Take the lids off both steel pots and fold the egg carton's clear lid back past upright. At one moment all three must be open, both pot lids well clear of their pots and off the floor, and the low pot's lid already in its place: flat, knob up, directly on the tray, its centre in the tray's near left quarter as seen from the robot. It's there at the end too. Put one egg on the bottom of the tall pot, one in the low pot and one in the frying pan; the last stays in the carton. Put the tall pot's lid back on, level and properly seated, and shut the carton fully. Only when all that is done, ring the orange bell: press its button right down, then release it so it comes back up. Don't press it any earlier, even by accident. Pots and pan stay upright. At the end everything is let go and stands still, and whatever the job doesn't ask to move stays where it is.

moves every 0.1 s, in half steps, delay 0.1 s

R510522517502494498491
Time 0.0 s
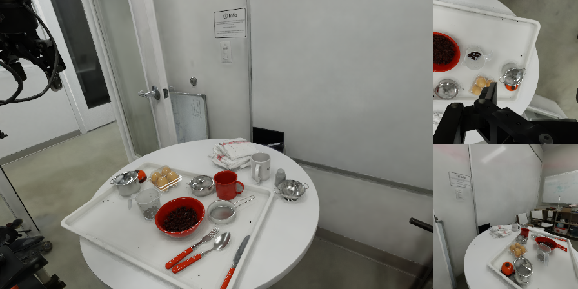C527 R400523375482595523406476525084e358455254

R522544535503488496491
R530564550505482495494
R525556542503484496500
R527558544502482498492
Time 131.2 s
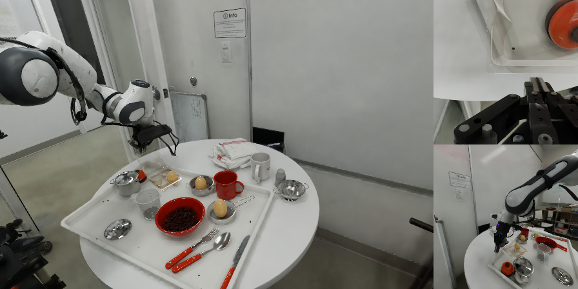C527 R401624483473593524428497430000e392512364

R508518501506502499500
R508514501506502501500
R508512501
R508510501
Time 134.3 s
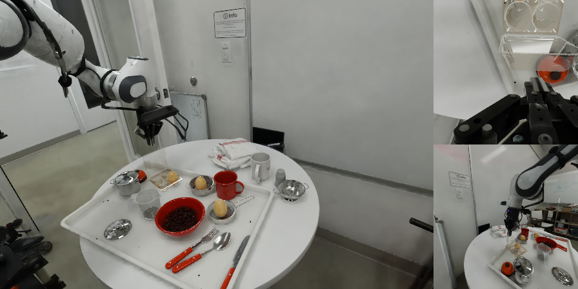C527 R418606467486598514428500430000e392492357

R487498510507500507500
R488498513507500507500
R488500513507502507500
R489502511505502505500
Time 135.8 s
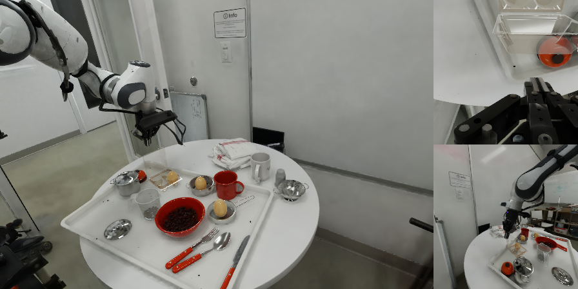C527 R414609470480596520427499431000e394493357

R542542471475500475500
R558522459470500470500
R561510450473502472500
R564506446479502477500
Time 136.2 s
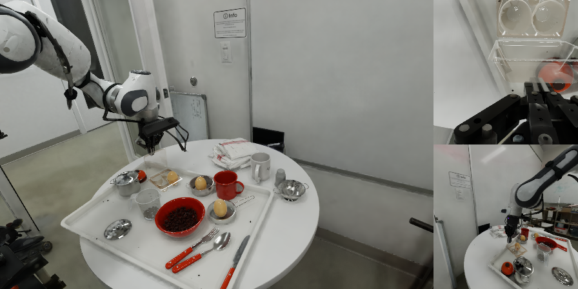C527 R419617465489599511428499430000e392497359

R564512442484504484500
R561520435487504488500
R557532435489502492500
R553540436493500493500
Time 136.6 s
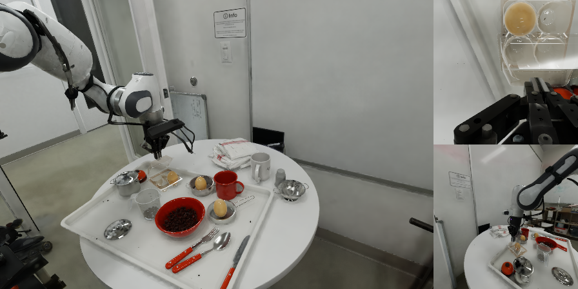C527 R427620459493600506427499432000e393497359

R525502461495502493500
R494464483495502493500
R455454506495512493500
R427456517493522493500
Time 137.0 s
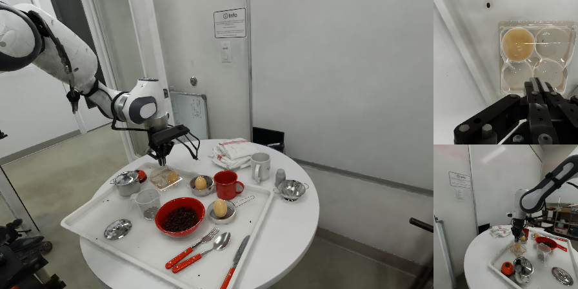C527 R429622455493600506426499433000e393497358

R428468509491524493500
R427484505489526492500
R429492503489528491500
R439494502489526492500
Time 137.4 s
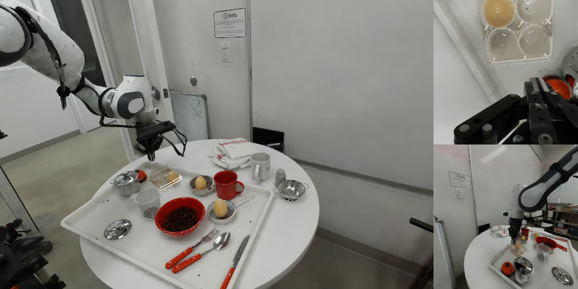C527 R416620460494600506418499442000e387495359

R439496506489526491500
R444498509489526492500
R450500510489524491500
R464500509491522491500
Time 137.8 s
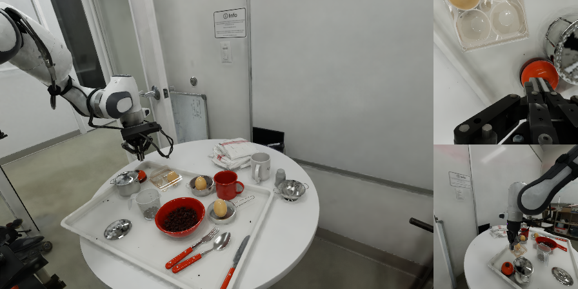C527 R406620462495600504413498451000e382495361

R474506511491518491500
R485510510493514493500
R491512511493512493500
R495512509493510493500
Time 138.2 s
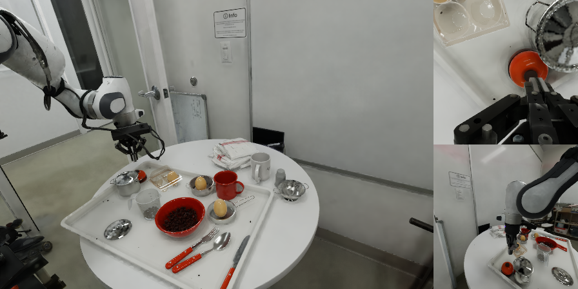C527 R399622463496600503409498458000e378496362

R497510510493510493500
R495508509493508493500
R495506509493508493500
R492506511493508493500
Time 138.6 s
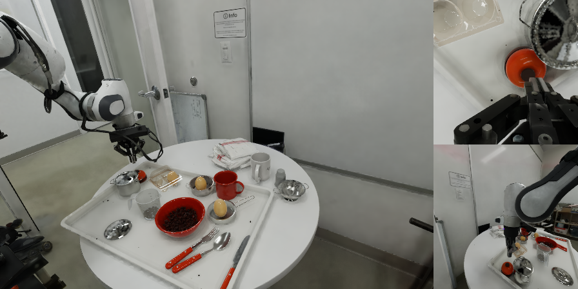C527 R397624463496600503408497460000e378498362

R497504508495508493500
R503500506495506493500
R507498505495504493500
R509496505495504493500
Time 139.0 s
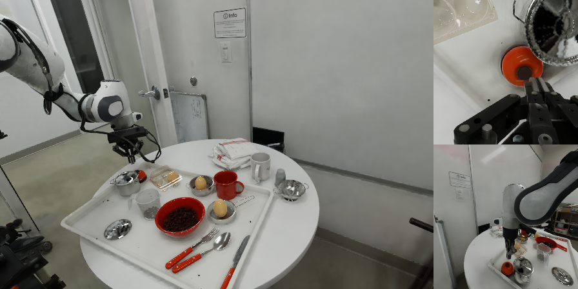C527 R395625464496600502408497462000e377499363

R507496505495504493500
R508496503495504493500
R506498503495502493500
R504500503497502494500
